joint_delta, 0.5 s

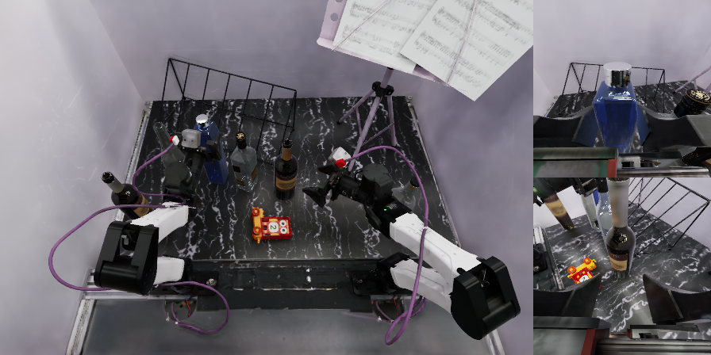R joints 26 56 26 18 -28 -5, 261 -90 182, 56 80 -20, 82 -58 -1, 85. L joints -10 74 24 62 3 -1, 390 229 239, 96 -21 21, -22 -98 1, 60. Camera -180 33 944, 51 2 -86, 0 -100 -2

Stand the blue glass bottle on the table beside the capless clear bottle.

R500500500500500500501 L501496501480501503458
